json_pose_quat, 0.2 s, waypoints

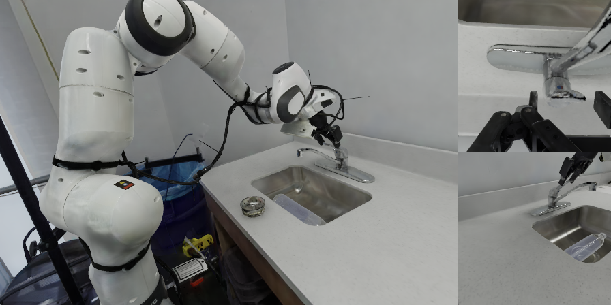R 718 103 135, 53 -1 -85, 1 100 -1, 63. Camera 69 -427 430, 40 86 -32, 87 -47 -17
{"arm": {"position": [0.718, 0.103, 0.135], "rotation": [0.276, 0.004, 0.961, -0.004], "gripper": 0.063}}

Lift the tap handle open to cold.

{"arm": {"position": [0.715, 0.103, 0.136], "rotation": [0.268, 0.005, 0.963, -0.003], "gripper": 0.002}}
